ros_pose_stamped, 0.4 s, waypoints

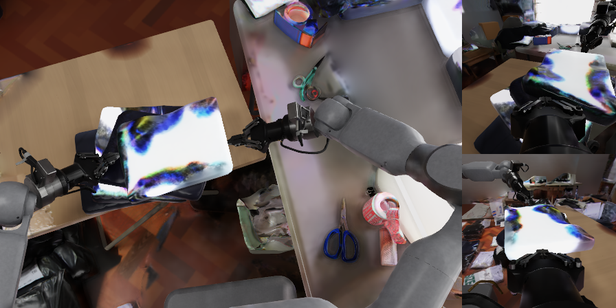R 533 -31 125, 6 89 -45, 100 -6 1, 0. L 538 245 123, 49 -70 -51, -82 -57 -1, 0. Camera 114 6 1187, 34 -4 -94, -12 -99 0
right_pose: {position: {x: 0.5331, y: -0.0309, z: 0.1250}, orientation: {x: -0.616, y: -0.587, z: -0.386, w: 0.357}}
right_gripper: {position: 0.0000}
left_pose: {position: {x: 0.5381, y: 0.2450, z: 0.1235}, orientation: {x: 0.768, y: -0.408, z: 0.439, w: 0.225}}
left_gripper: {position: 0.0000}

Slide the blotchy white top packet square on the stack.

right_pose: {position: {x: 0.4860, y: 0.0167, z: 0.1271}, orientation: {x: -0.649, y: -0.549, z: -0.402, w: 0.341}}
left_pose: {position: {x: 0.5873, y: 0.2573, z: 0.1240}, orientation: {x: 0.736, y: -0.460, z: 0.422, w: 0.261}}
